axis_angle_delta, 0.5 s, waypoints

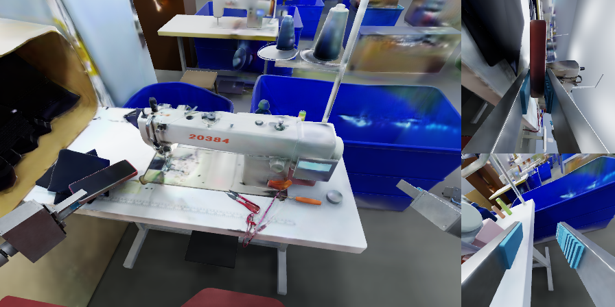R 448 -400 118, 90 16 -41, -1 -92 -39, 44. L 333 472 63, 93 -36 -11, 7 -13 99, 15. Base. Head 9 46. Camera 56 10 586, 69 10 -71, 15 -99 0

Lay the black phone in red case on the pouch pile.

right position: 0.0 0.0 0.0; rotation: 0.28 0.95 -0.12 0.1; gripper: 4.4
left position: 3.2 10.2 -0.1; rotation: -0.08 0.40 0.91 15.3; gripper: 0.0
head: -0.1 -0.1
